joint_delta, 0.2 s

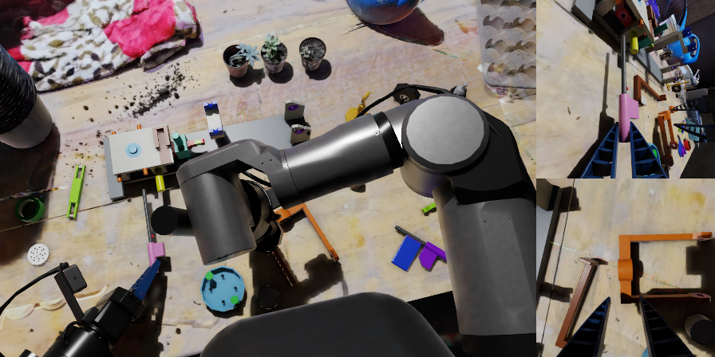R joints -98 -31 88 -102 -83 89 78, 315 -34 59, 12 -24 -96, -95 -32 -4, 35. L joints 34 49 -8 -129 99 19 98, 279 173 36, 70 -58 -41, 1 -56 83, 13. Camera 144 -7 841, 30 -6 -95, -21 -98 0

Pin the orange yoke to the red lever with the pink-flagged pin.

R514505511509513488498501 L500500500500500500500487
